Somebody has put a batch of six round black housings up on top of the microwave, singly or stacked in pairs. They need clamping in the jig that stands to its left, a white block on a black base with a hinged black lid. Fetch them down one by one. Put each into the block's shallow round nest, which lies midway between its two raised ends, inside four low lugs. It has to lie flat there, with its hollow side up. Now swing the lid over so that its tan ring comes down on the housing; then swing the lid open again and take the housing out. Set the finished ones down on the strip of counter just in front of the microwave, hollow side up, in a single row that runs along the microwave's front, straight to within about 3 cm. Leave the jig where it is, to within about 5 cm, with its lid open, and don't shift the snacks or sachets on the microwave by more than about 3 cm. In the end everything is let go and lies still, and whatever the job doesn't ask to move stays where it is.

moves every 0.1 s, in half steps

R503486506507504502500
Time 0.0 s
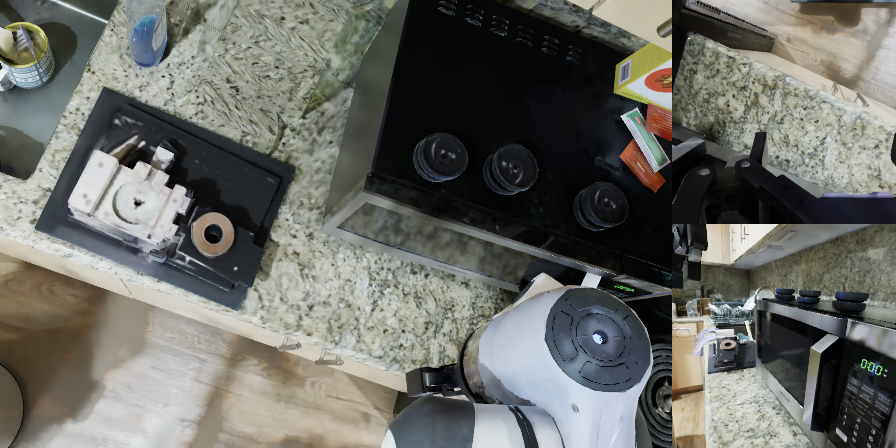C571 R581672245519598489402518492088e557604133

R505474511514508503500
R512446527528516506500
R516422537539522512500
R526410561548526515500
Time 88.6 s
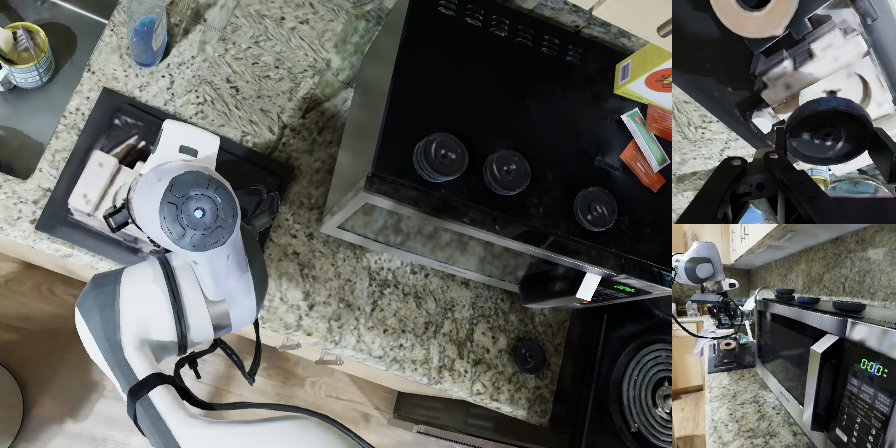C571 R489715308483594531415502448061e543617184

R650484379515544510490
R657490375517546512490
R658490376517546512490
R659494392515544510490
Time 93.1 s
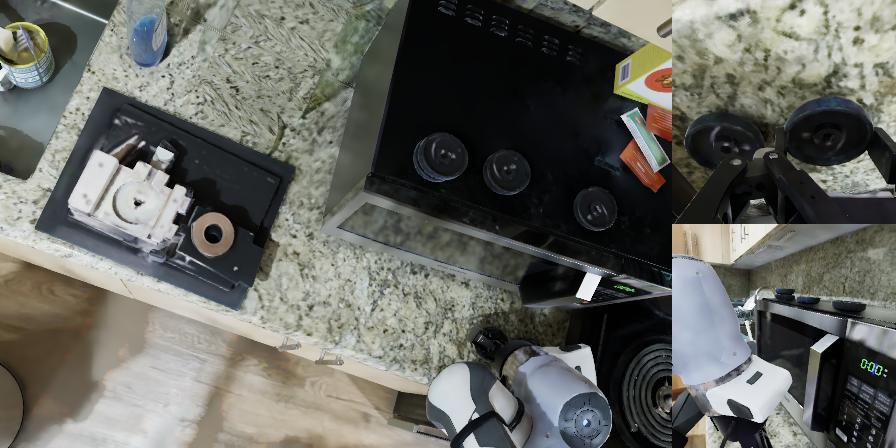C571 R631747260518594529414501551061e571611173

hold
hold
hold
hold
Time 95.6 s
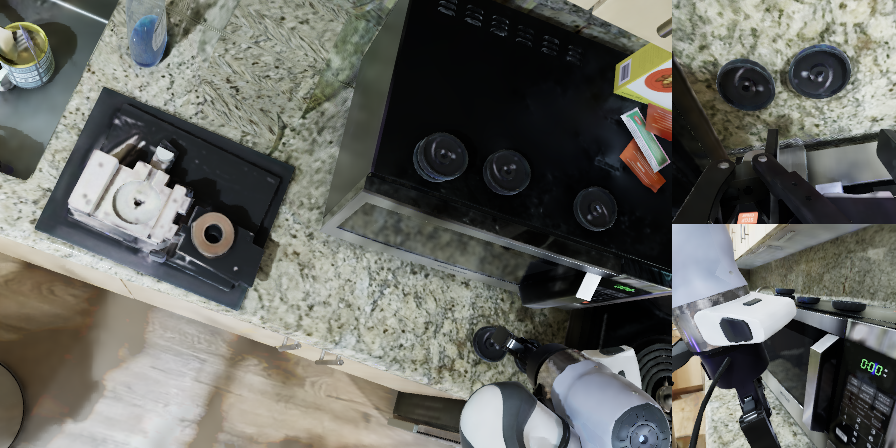C571 R631722258517594530412500547072e566605154

R471316481499490501500
R476316484499488501500
R479318487497488500500
R482320490496486498500
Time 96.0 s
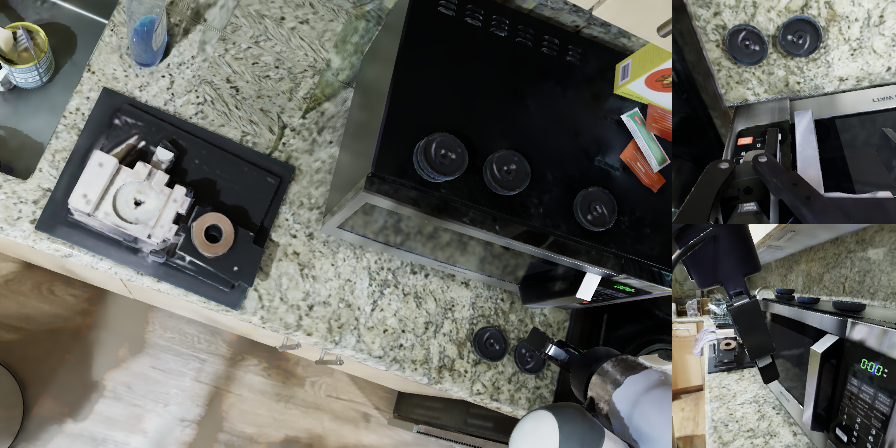C571 R628693257514594533409499542072e561603138

R483324494496484498500
R486326497496484498500
R494342522494484497500
R500358547494482497500
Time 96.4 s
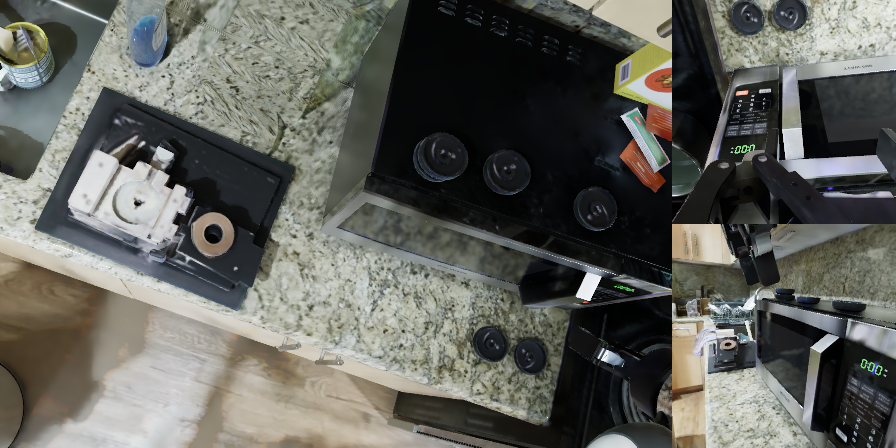C571 R626666257512593534406499535072e559604132

R509410585494484497500
R520458616494488500500
R528506636493492501500
R536534645493494501500
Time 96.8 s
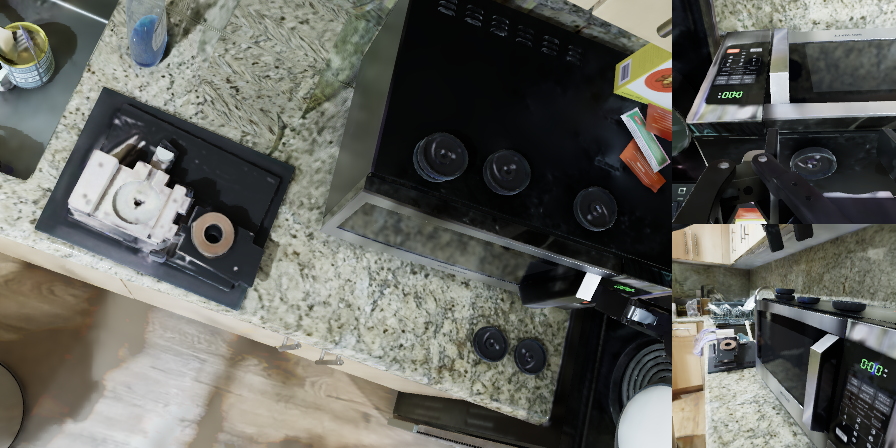C571 R626657271510593535404500529072e562604142

R538544647493494501500
R538540644494494500500
R535532630497494500500
R531526617
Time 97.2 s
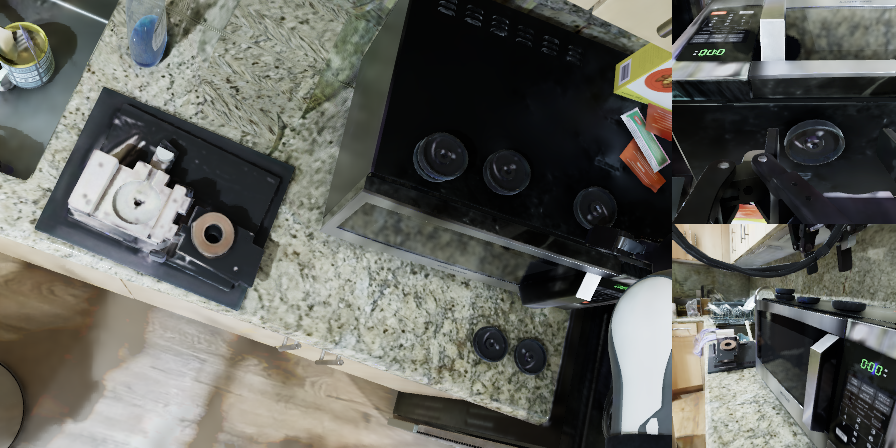C571 R631663289509594534403500526072e567607161

R525518590
R520512567
R513506540
R508502523
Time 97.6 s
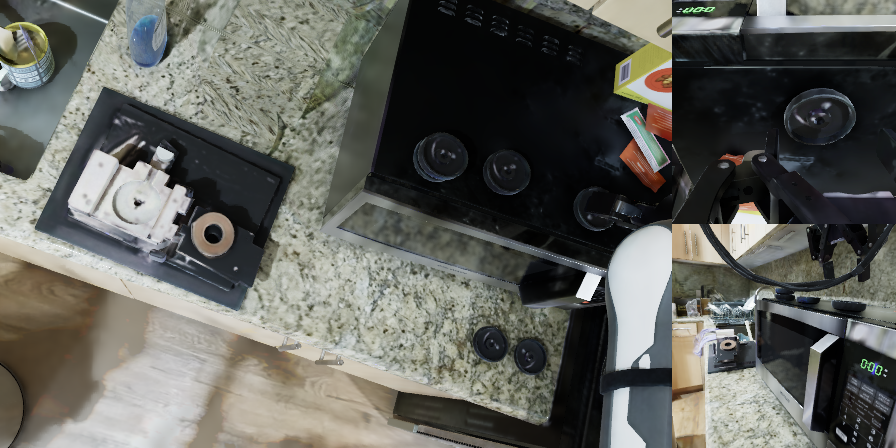C571 R633665299509594534403500526072e569610171

R504500510
R503500506
R501502504
R501504504
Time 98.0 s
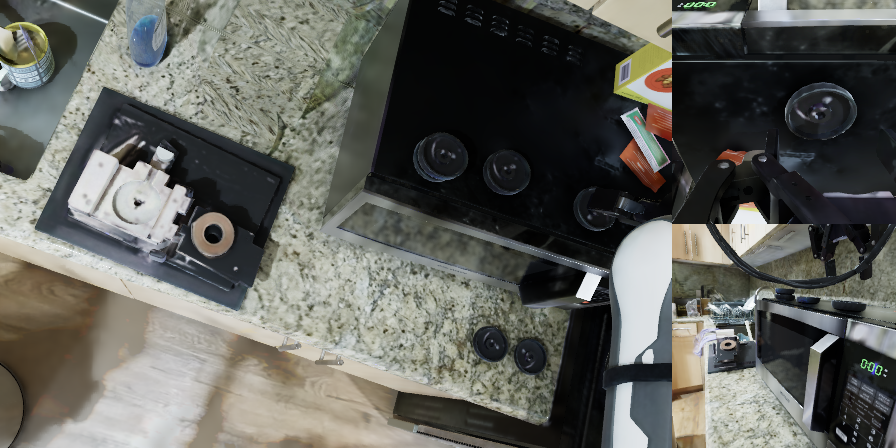C571 R633664299509594534403500526072e569611172

R501506504
R501506504
R500504503
hold
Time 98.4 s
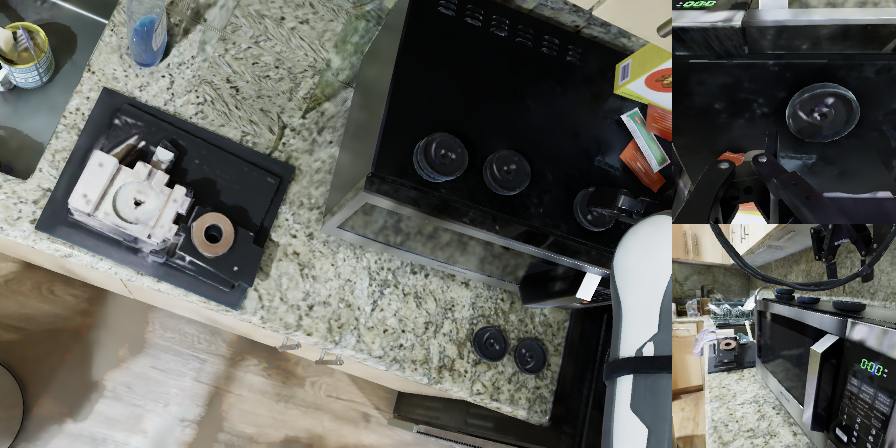C571 R634665300509594533403500525072e570611173

hold
hold
hold
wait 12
R500510506500500500510
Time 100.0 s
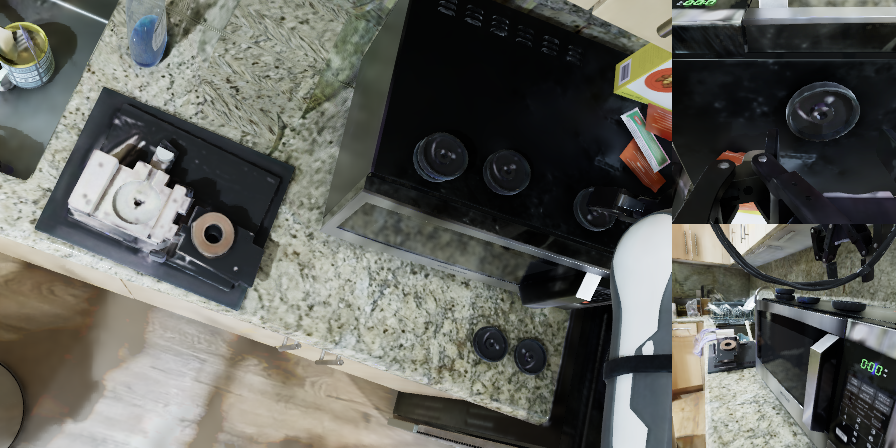C571 R634665300509594533403500525074e570611173

R501522513500500500510
R502534520500500500507
R504544527
R506544527
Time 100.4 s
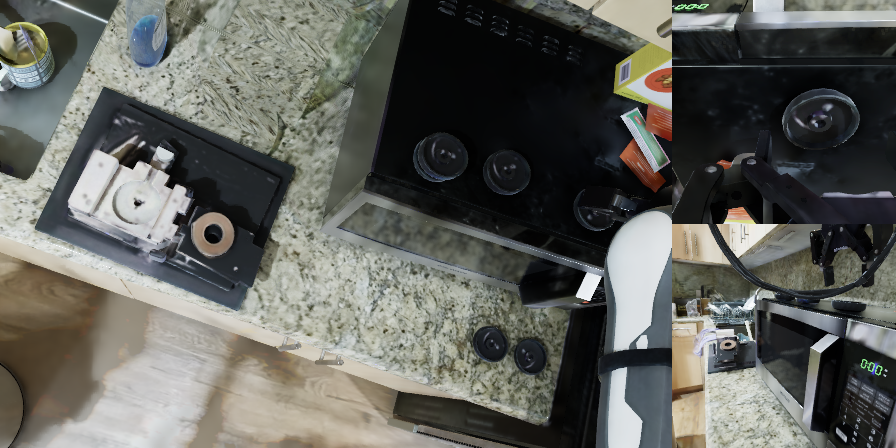C571 R633669300508594532403499525082e570612174

R508540526
R509532521
R507526519
R507522516
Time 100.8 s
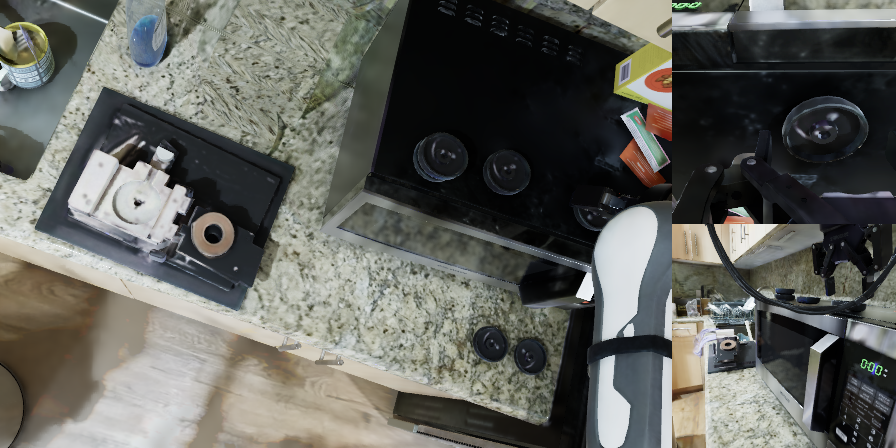C571 R634673302508595531403499526082e570613176

R507520516
R505516514
R505512514
R505508514
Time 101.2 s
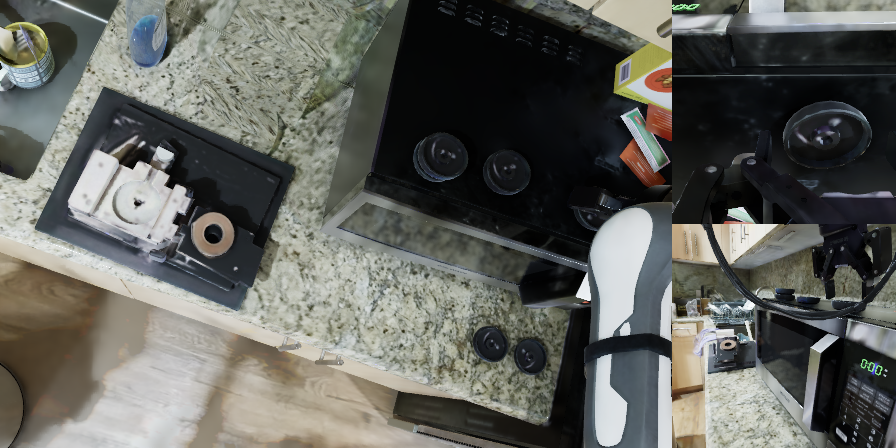C571 R634674302508595531403499526082e570613176

R505508514
R505506514
R504508513
R501506510
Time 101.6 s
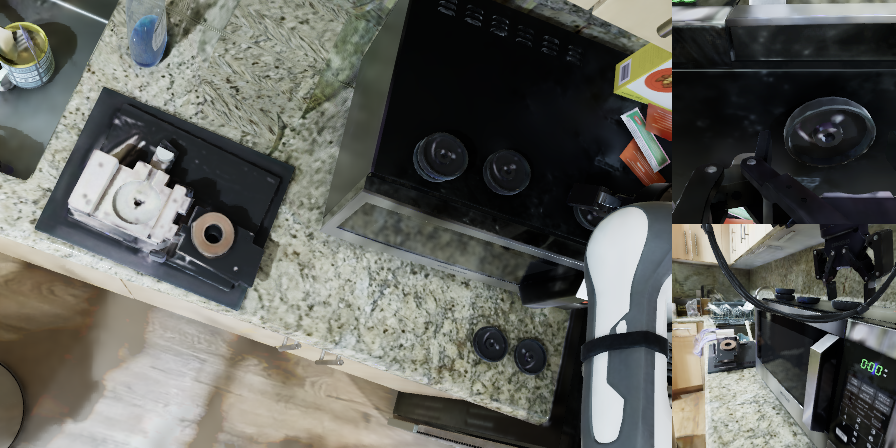C571 R634675303509594533403500525082e570613177

R501504504
R501500501
hold
hold
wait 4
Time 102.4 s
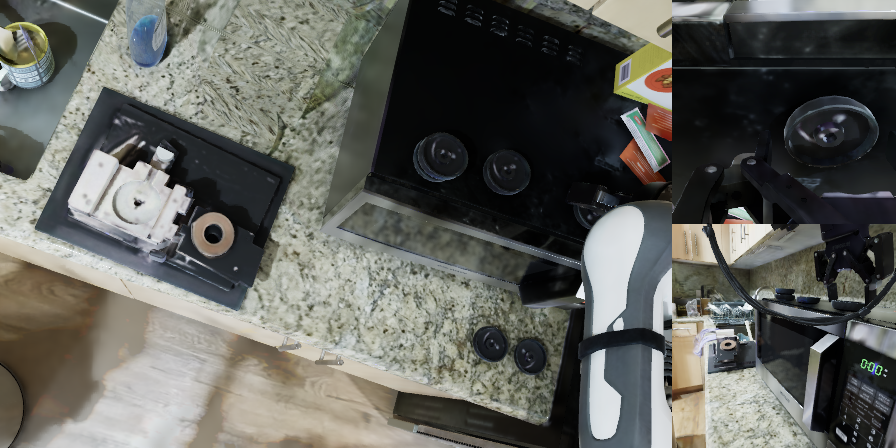C571 R634676304509594533403500525082e570613177

hold
hold
hold
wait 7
R500500500500500500460
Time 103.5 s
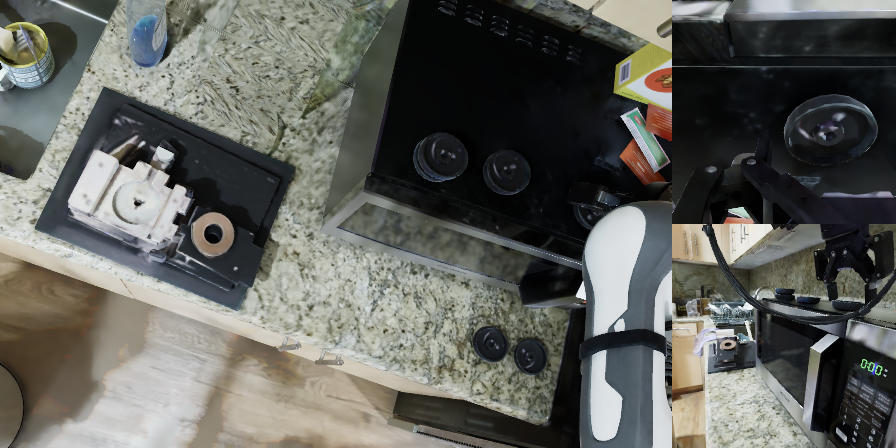C571 R634675304509594533403500525081e570613177

R500500500500500500460
R500500500500500500460
R500500500500500500460
R500500500500500500460
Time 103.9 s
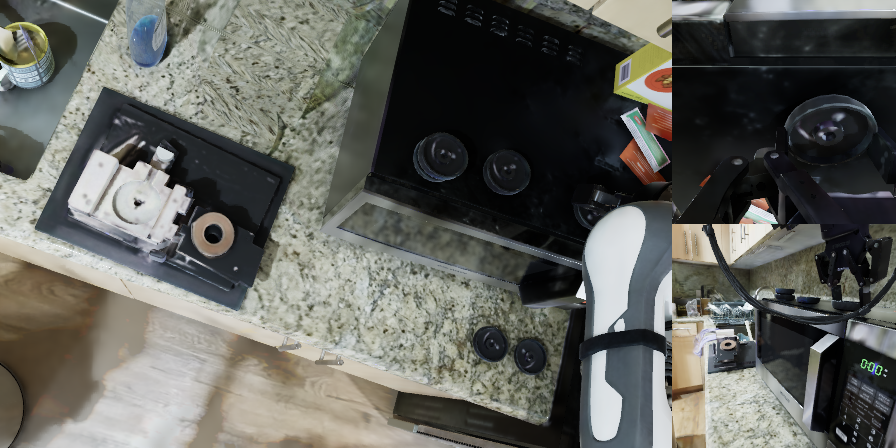C571 R634675304509594533403500525060e570613177

R500500500500500500460
R500500500500500500460
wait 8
R499484496
R497468491
R495442483
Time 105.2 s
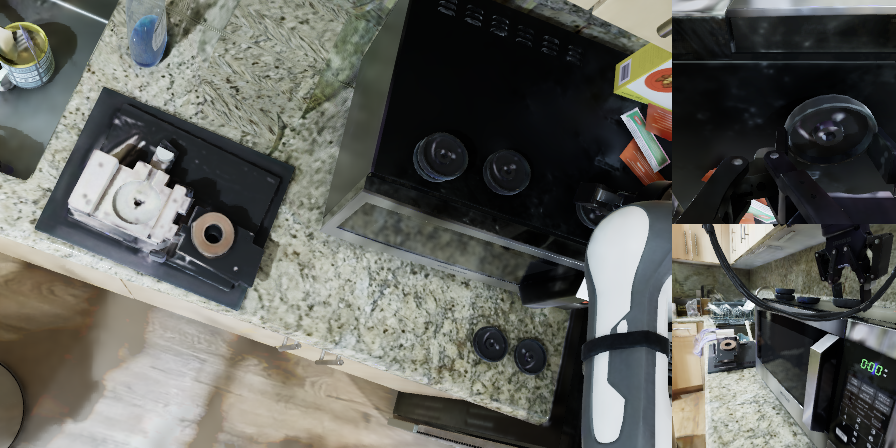C571 R634673304509594534403500525060e570613176

R491424476
R454428475497496500490
R418440478497492500490
R373468486496488498490
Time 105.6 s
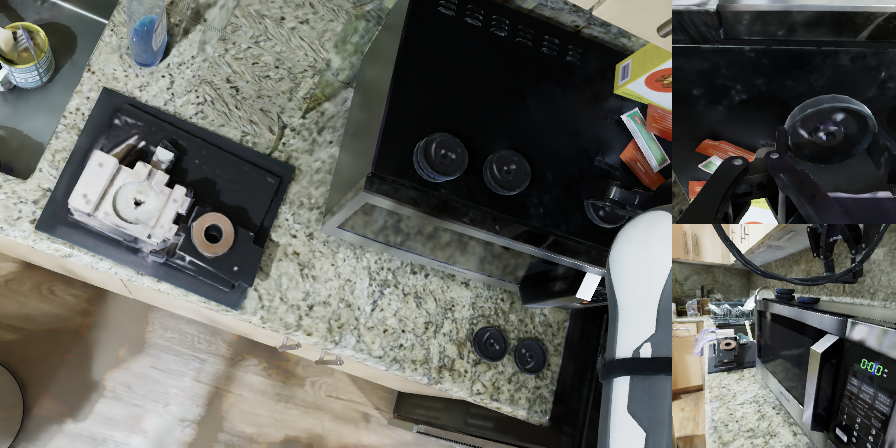C571 R627662302506593536402498521060e568610172

R345490488494486497490
R326506486493486496490
R324512483493486496490
R329512481496486496490
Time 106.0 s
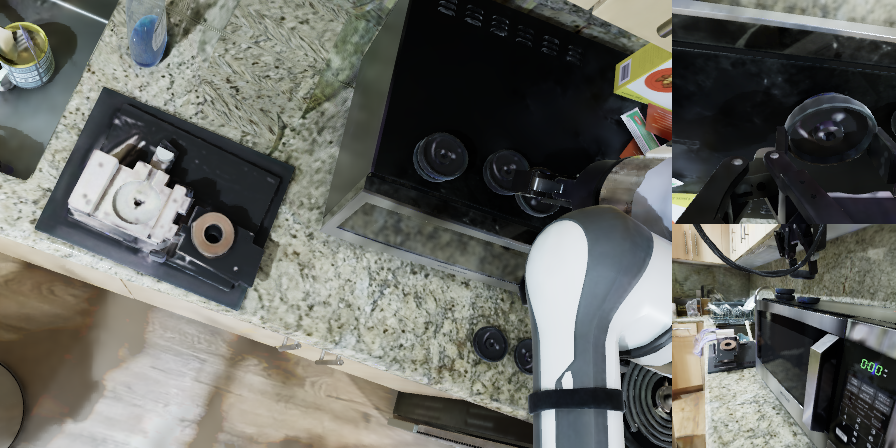C571 R600660304501594534401498510060e563608166

R335510481497488494490
R339510482499488493490
R340508487500488494490
R340508489500488494490
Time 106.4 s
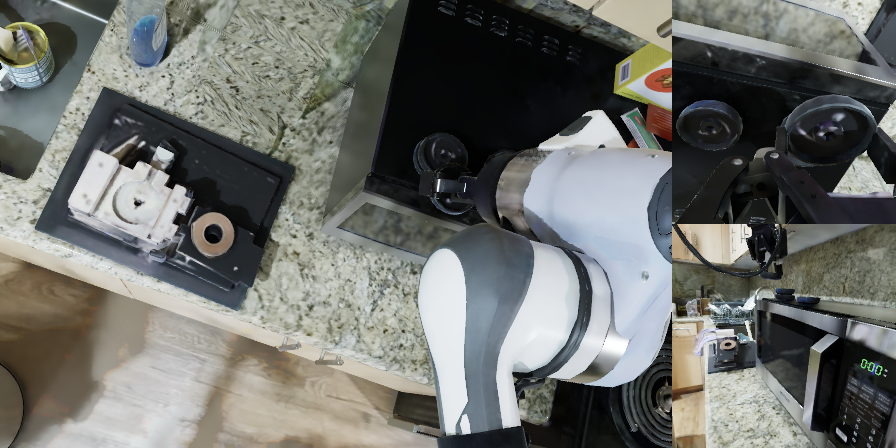C571 R572660303498594533400498499060e559606162

R342508494500490494490
R344510497502490493490
R344512499502488493490
R350526502503486494490
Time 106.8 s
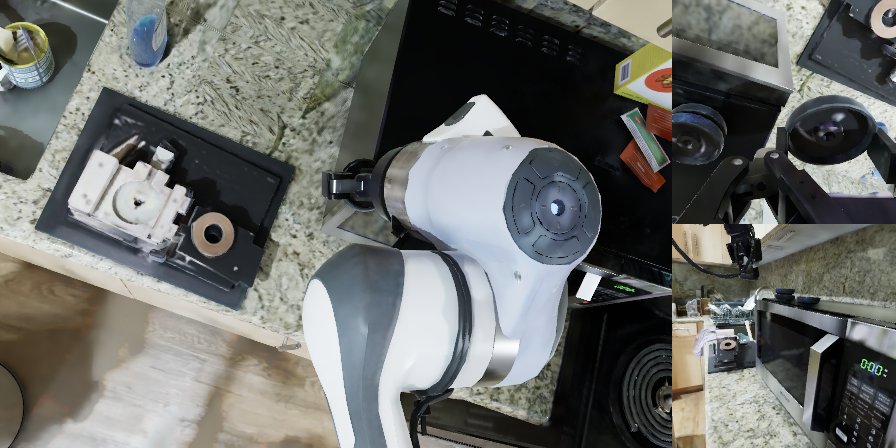C571 R544661302494594533401498489060e555606161

R354538507503484494490
R364560514503482494490
R371580521503480494490
R385600527503478494490
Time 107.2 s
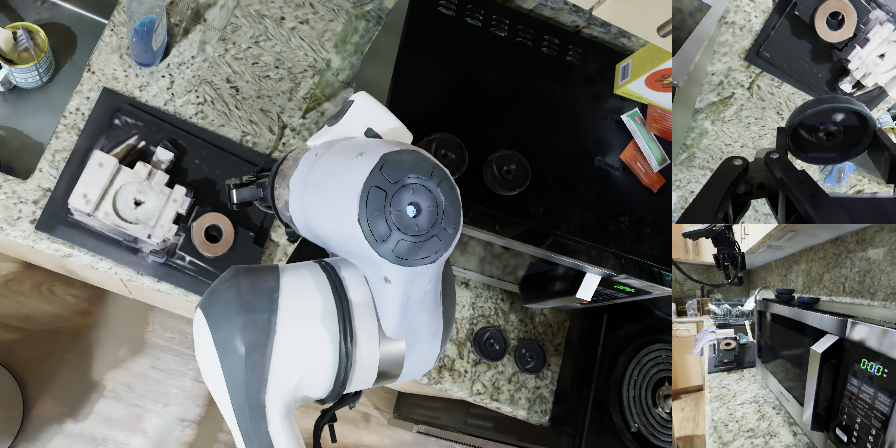C571 R520668302490594532403497477060e552607163

R393612530504476496490
R403622532506472494490
R406624532504470496490
R405626530504470496490
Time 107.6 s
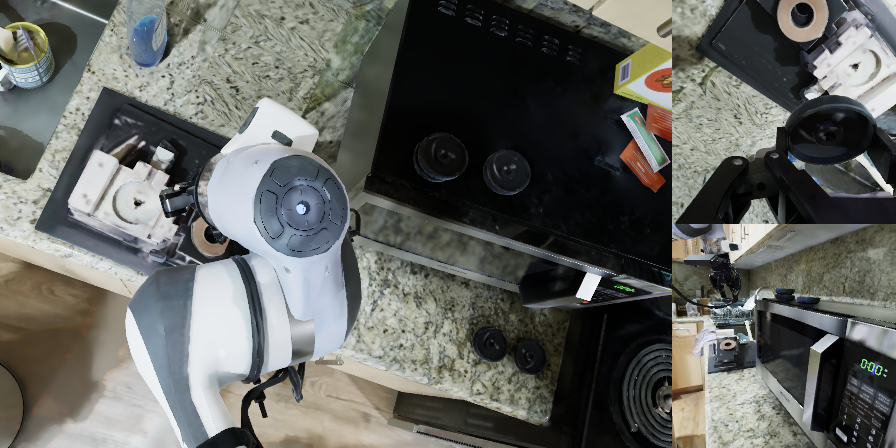C571 R504685305485594531407498463060e548610171

R402624530506468497490
R400622529504468499490
R400622529504468499490
R416614528503474497490
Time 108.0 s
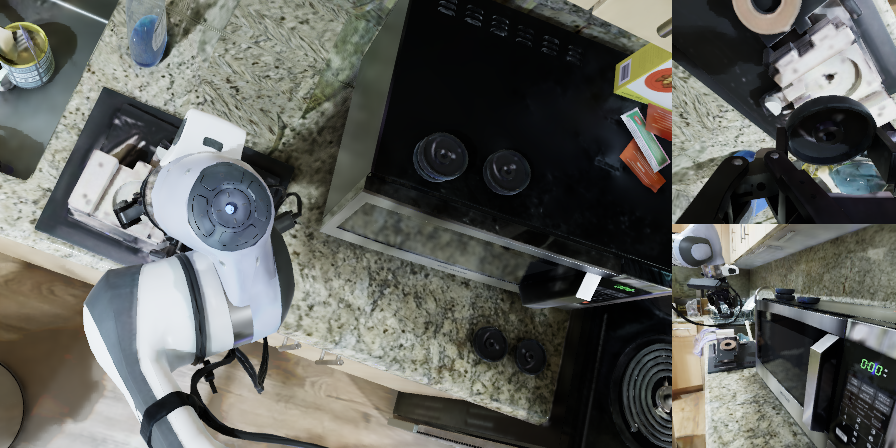C571 R489703307481594529415499448060e545615181

R427606528501478499490
R450590529501486499490
R465578528500490497490
R480566522502494496490
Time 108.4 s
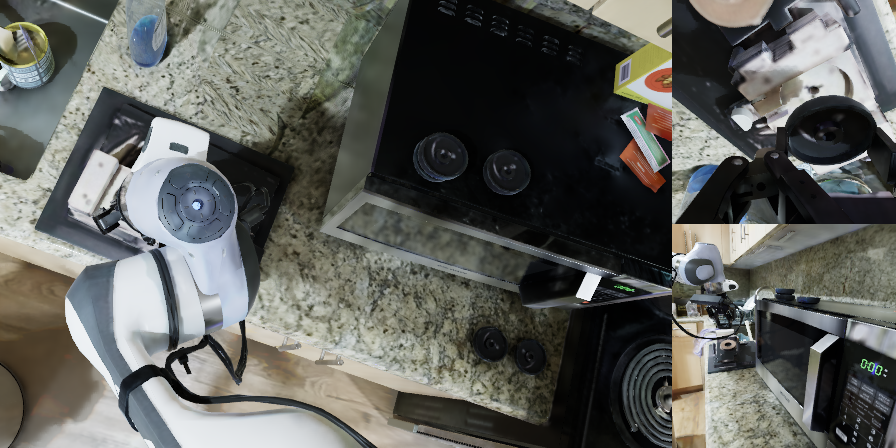C571 R482717309478594527419498441060e542620188

R485556519
R490546518502498496490
R493542515502498493490
R495528515503498494490
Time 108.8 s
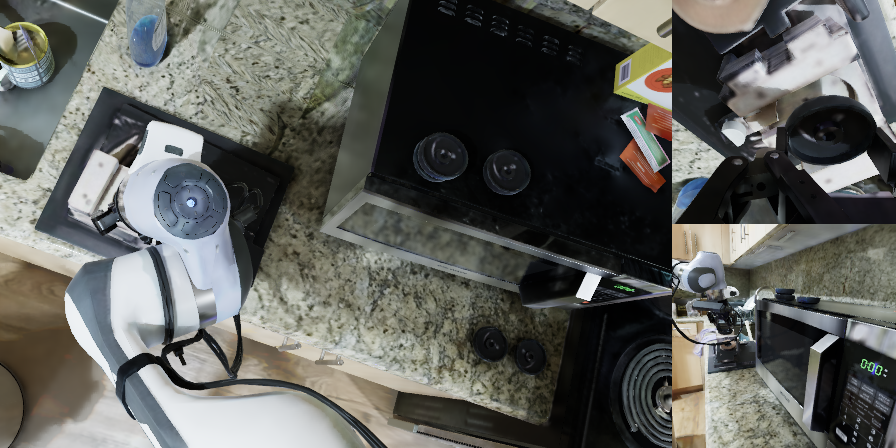C571 R480723309478594525419497441060e541623191

R497520514503500494490
R500512514503500494490
R498510513503500494490
R498510513503500494490
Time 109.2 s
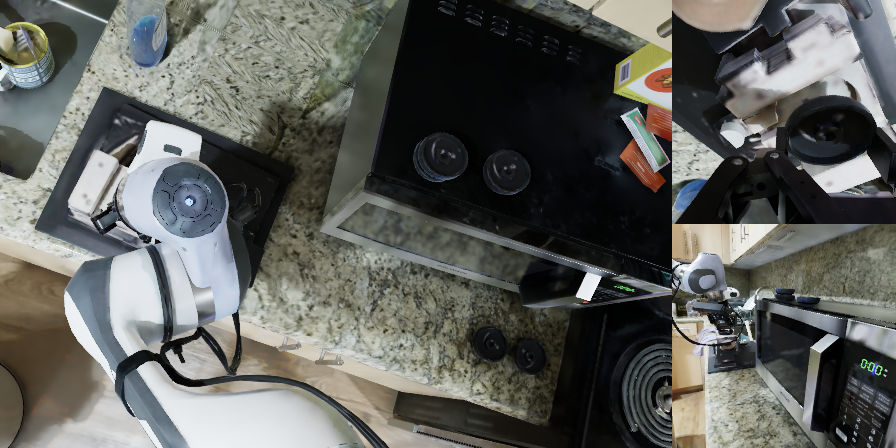C571 R480724310478594525420497441060e541623192

R500510511503500494490
R501510510
R501508507
R500504506
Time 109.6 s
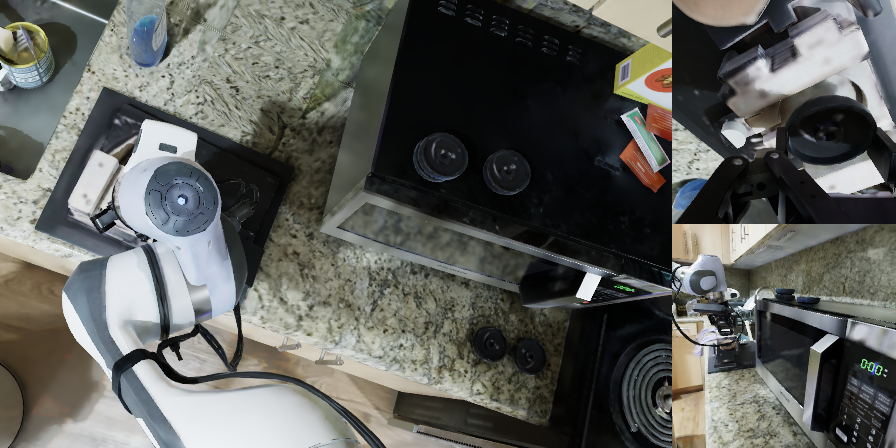C571 R480725311480594526420500440060e540624193

hold
hold
hold
hold
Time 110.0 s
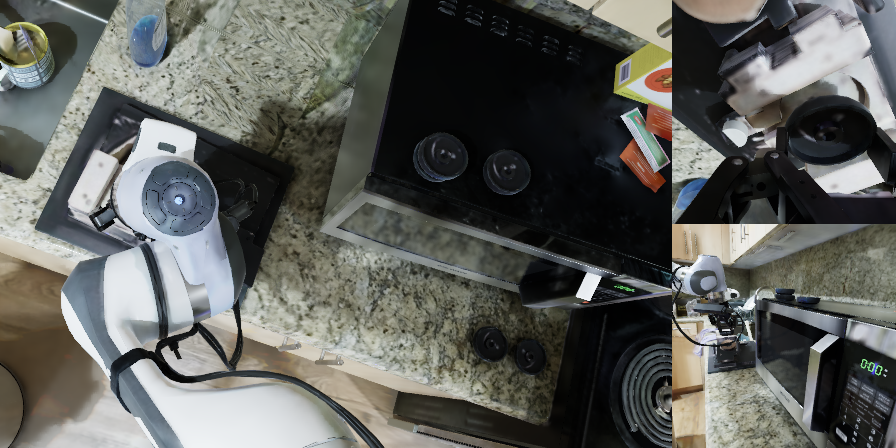C571 R480725311480594526420500441060e539625193

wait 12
R501506501
R500514503497500497490
R500520503
R498524504496500496490
R498524504494500497490
R497524506494500497490
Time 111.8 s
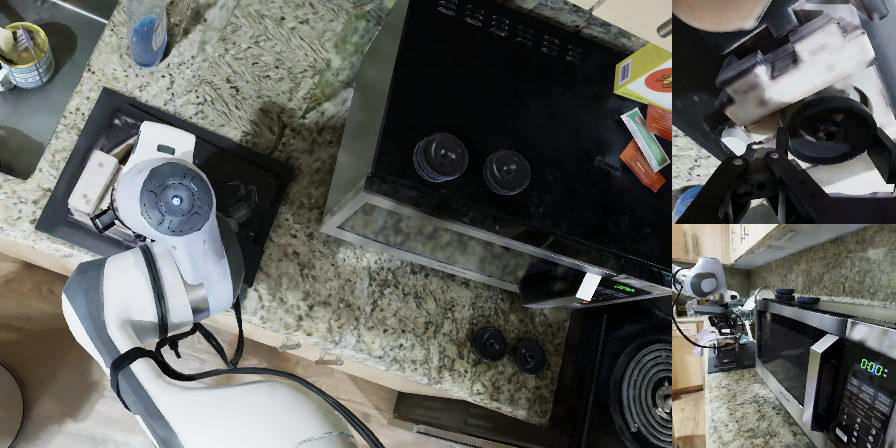C571 R480728311481595526420500441060e539625194

R498520507
R498518507
R497512506
R497508506
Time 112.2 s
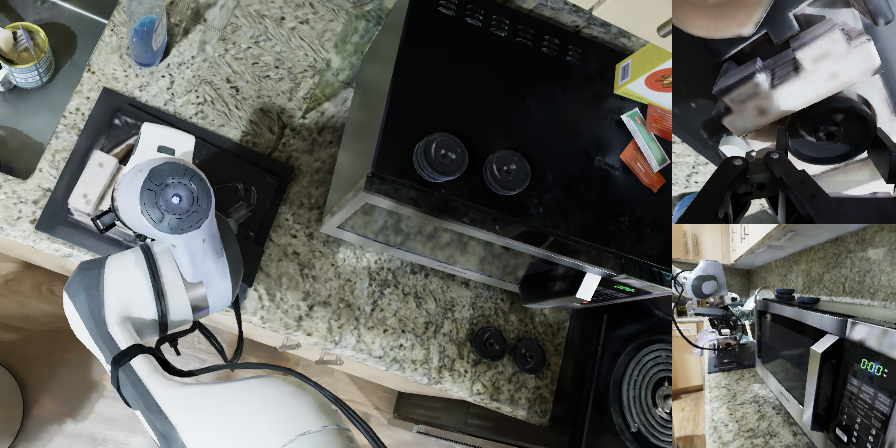C571 R480730311482595525420500441060e539626195

R497504506
R497504506
R498504507
R497504506
R498504504
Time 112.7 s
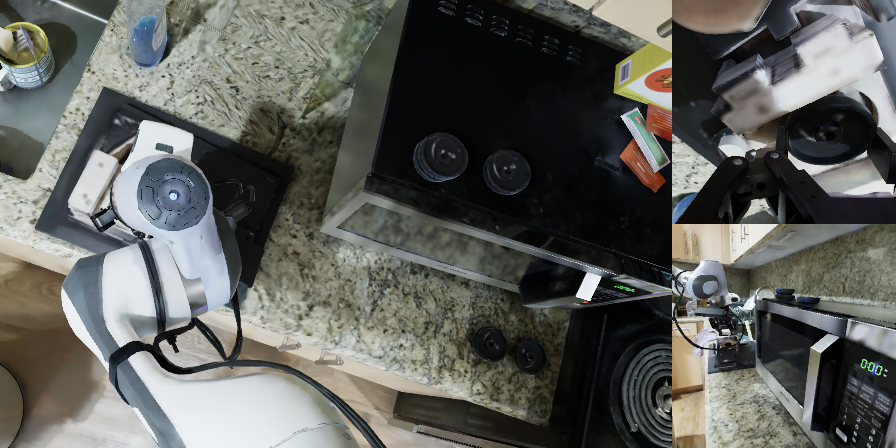C571 R480730311482595524420500441060e538627195

hold
hold
hold
hold
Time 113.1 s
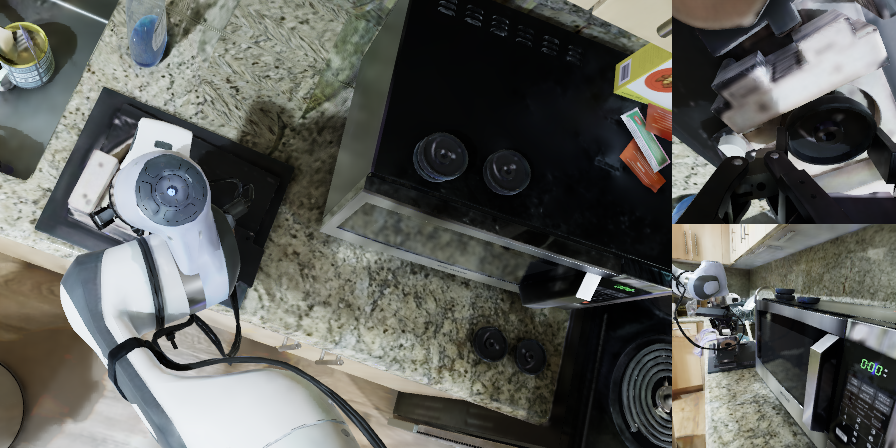C571 R479730312482596524420500441060e538628196

hold
hold
R501500499499500499514
R501500499499500499513
R501498499500500500513
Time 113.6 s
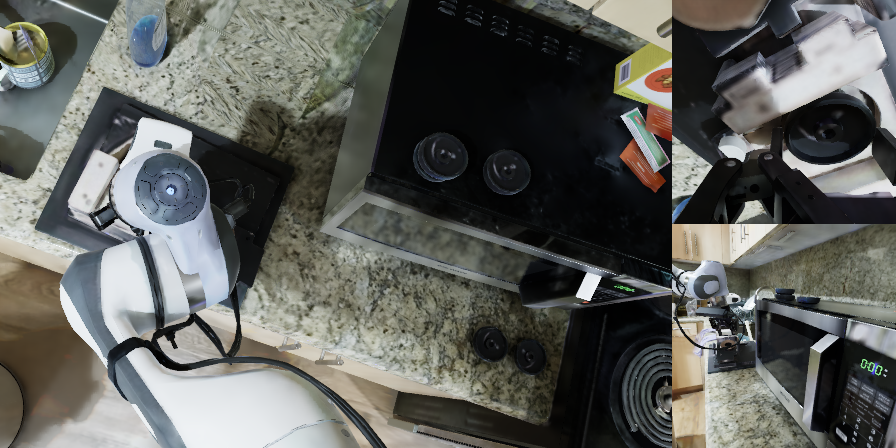C571 R480730312483596523420500441070e538628196

R500500500500500500507
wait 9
R499484499
R499468499
R500444497
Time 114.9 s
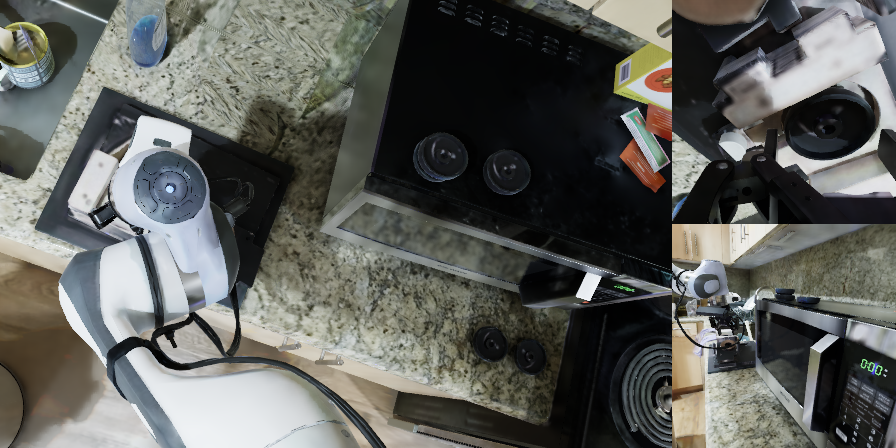C571 R479729312483596524420500441073e538627195

R502426496
R513420471509494486500
R525424445516488473500
R537442415524482461500
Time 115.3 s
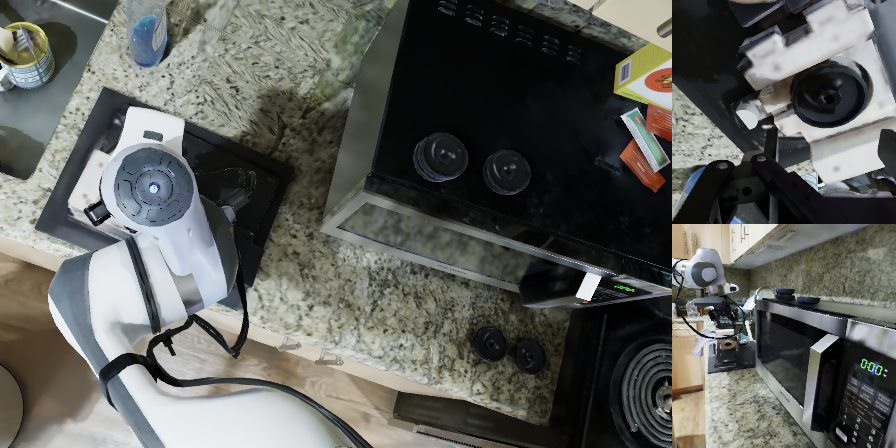C571 R481719311490595528422510438073e538623191

R546456389528478454500
R558474381534476451500
R563488381536474451500
R570506386535472453500
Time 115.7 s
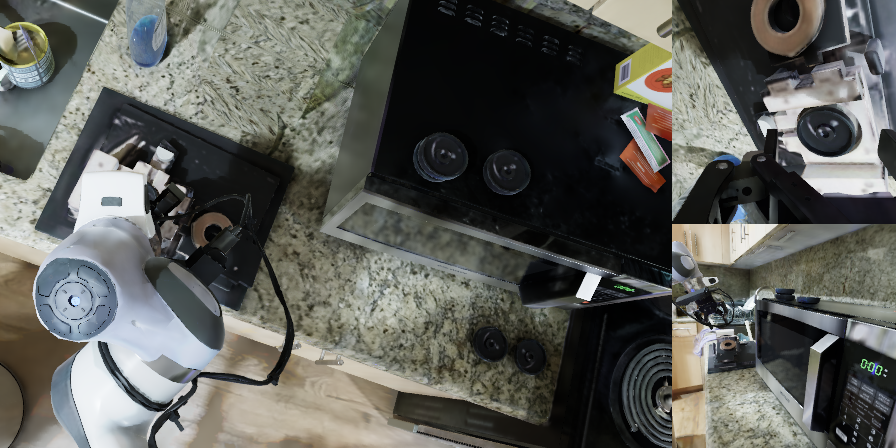C571 R488715299513589545438542434073e538614178

R573518391534472454500
R574526398531470454500
R571530404531470454500
R568536421531470454500
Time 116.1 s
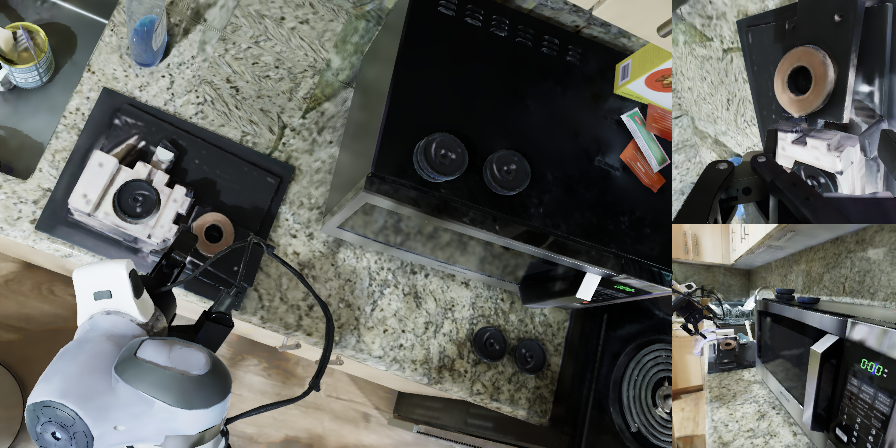C571 R499719288528573563463569437073e540610169

R568540438532472453500
R562546466528476457500
R553550488525480462500
R538546505515488475500
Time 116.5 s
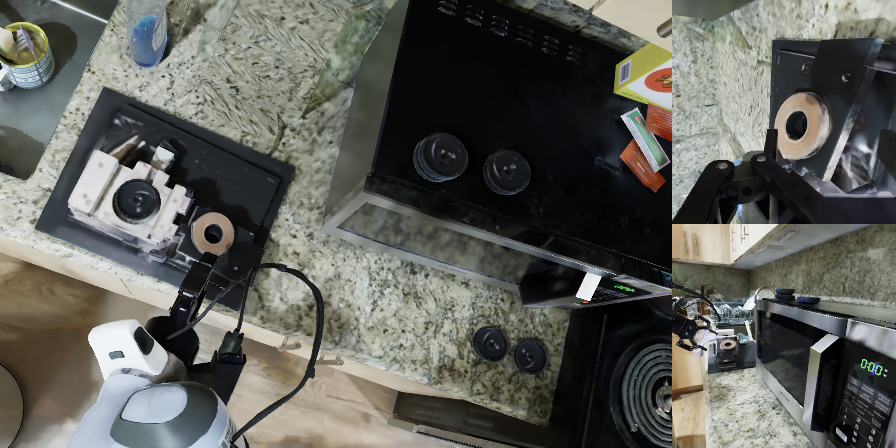C571 R508725284534554577487584447073e540610168

R524546516506492486500
R512540516502496493500
R507532519
R501524513
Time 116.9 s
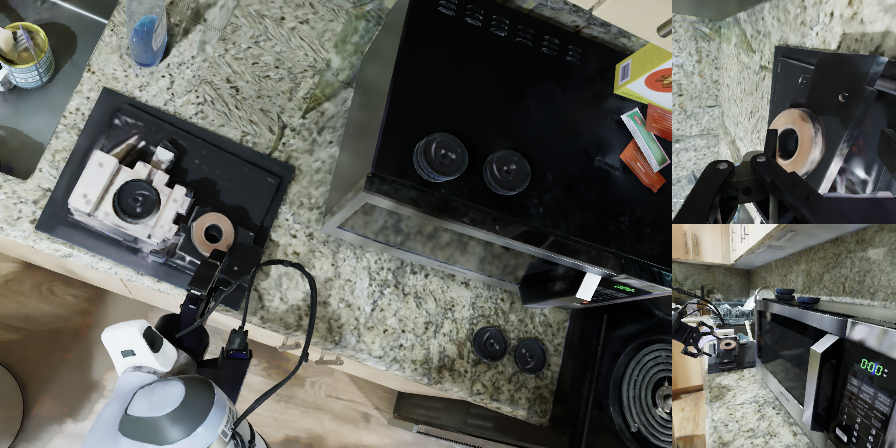C571 R511730287535551579492585448073e538612172

R498516507
R497512500
R497510497
R499510496
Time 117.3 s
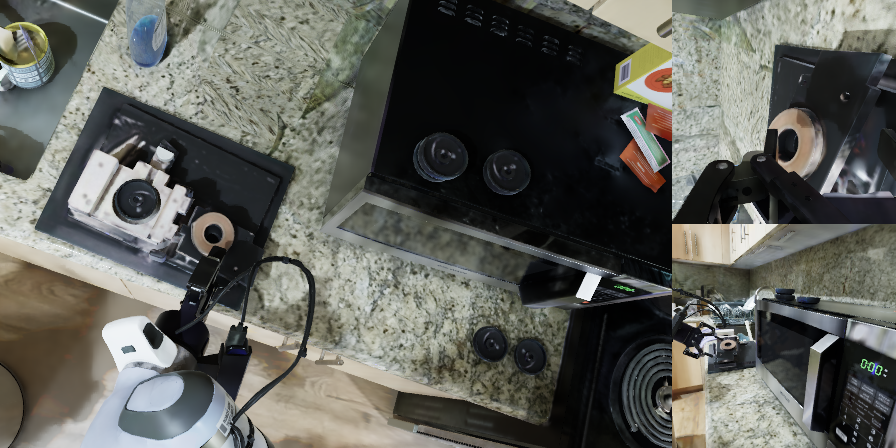C571 R511731288535551579492585449073e537612173

R499510496
R499508496
R499508496
R497504497
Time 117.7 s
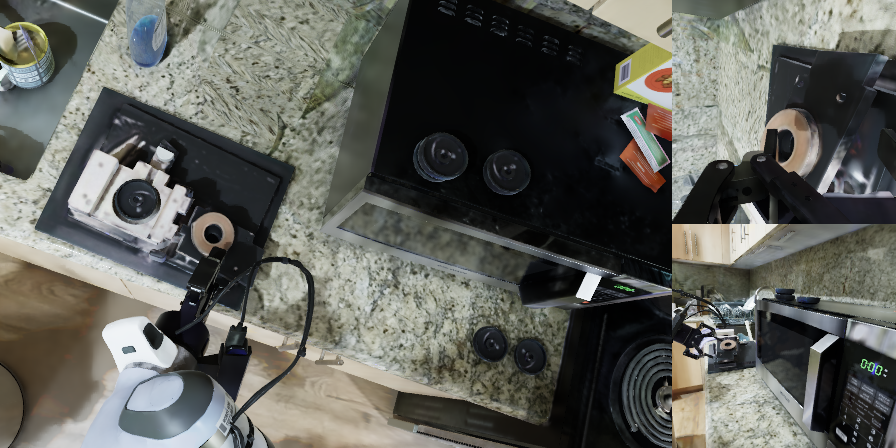C571 R511732288535551579493585448073e537613173

R497502497
hold
hold
hold
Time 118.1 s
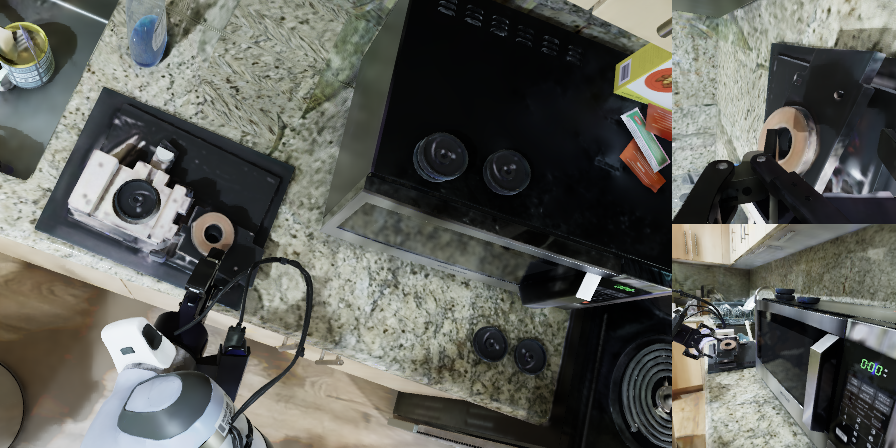C571 R511732288534551579493585448073e537613174

hold
hold
hold
hold
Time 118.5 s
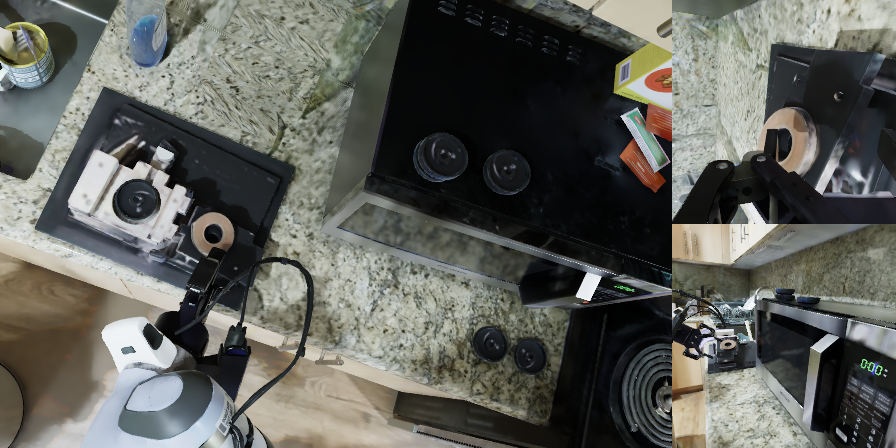C571 R511732288534551579493585448073e537613174

R501508504499500501484
R504514507499500501484
R508516517499500501487
R508514526
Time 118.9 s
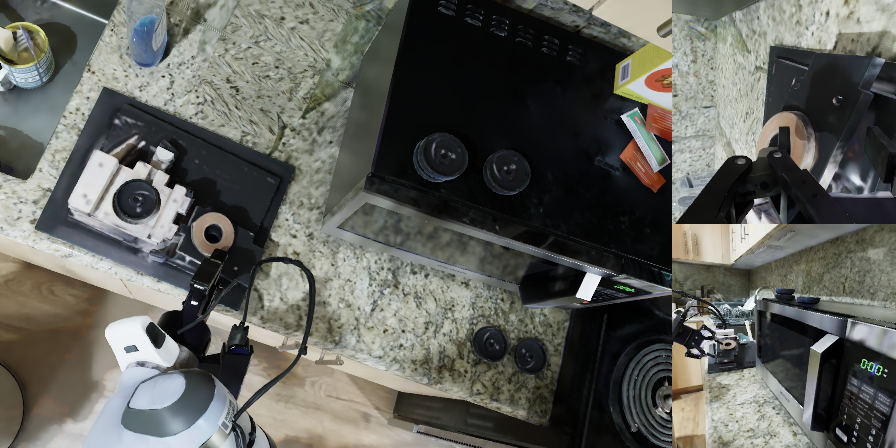C571 R512733288535551579493585448057e537613174

R509510533
R509508538
R508490531495492491500
R508476523489486480500
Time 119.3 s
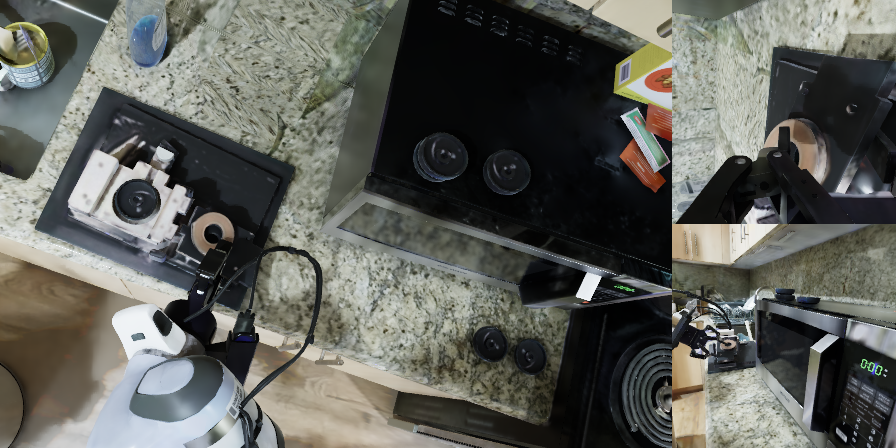C571 R513733292534552579494585447057e537614176

R504450513484476466500
R507424510481472457500
R500396511477468450500
R493378510474464444500
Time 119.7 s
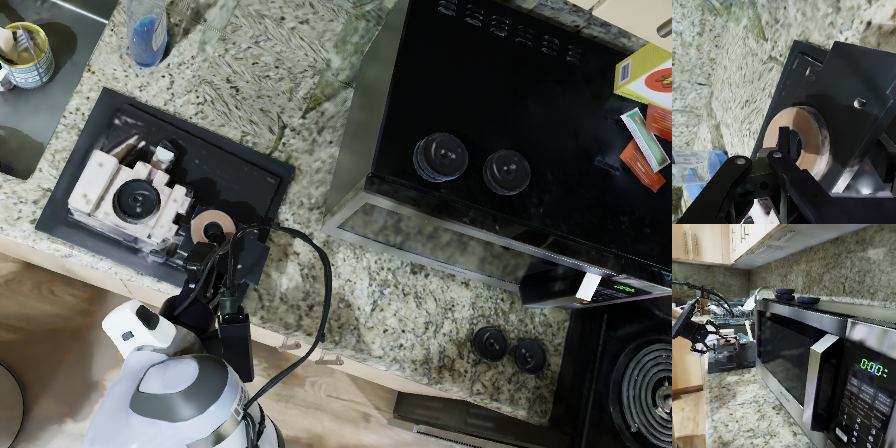C571 R512726293533552578520577440057e539612173

R473376512469456433500
R456380515465450426500
R440402516461444416500
R430422517460442411500
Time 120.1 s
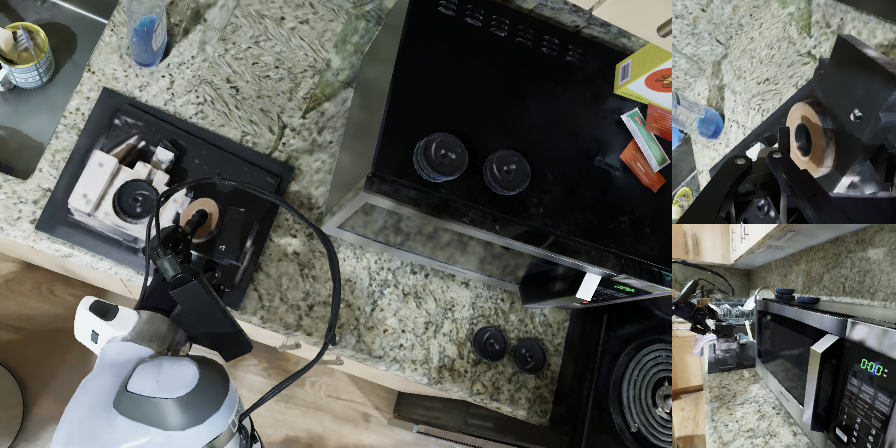C571 R505710295531553578561552440057e542609167

R426446515458440407500
R423464515457440406500
R429484521457440406500
R437498530454440406500
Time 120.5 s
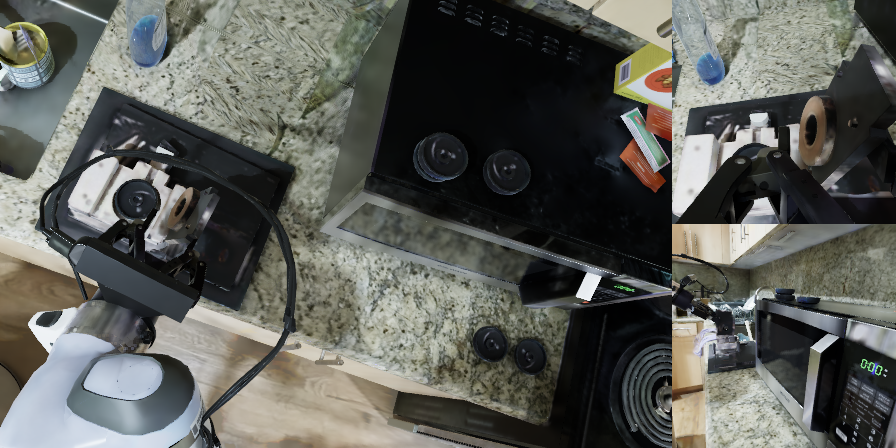C571 R495703297531554578592504461057e539610168

R441510537454438406500
R444514540455438407500
R441520540455438407500
R437524538455438407500
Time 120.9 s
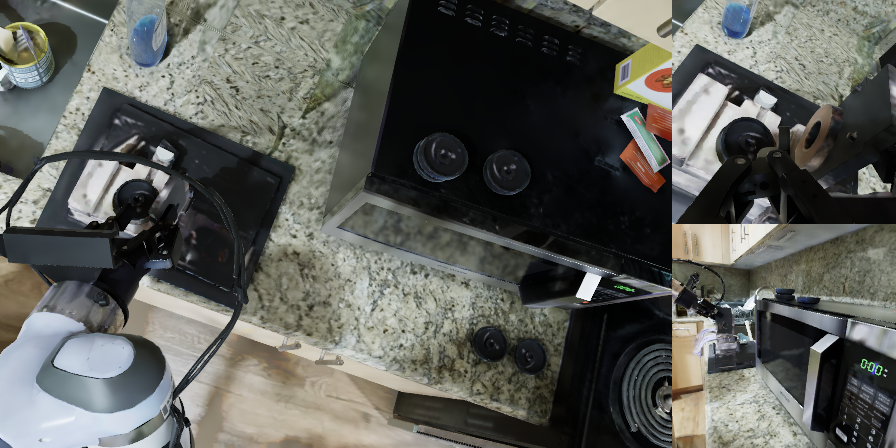C571 R487704302531555578589454497057e535613173

R437532535459444414500
R438538531462448420500
R447544526468456431500
R453548520472462441500
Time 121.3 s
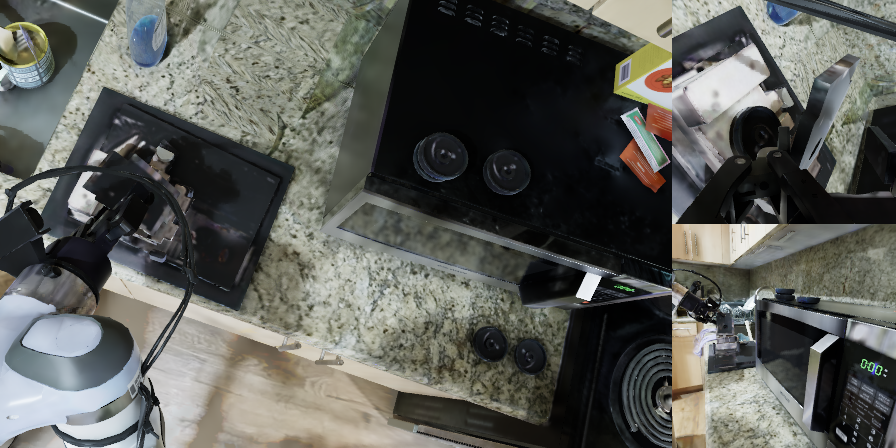C571 R479709306531555577562427528057e530618179

R463544516476470449500
R471540514478474454500
R479534509482480461500
R483532508485482464500
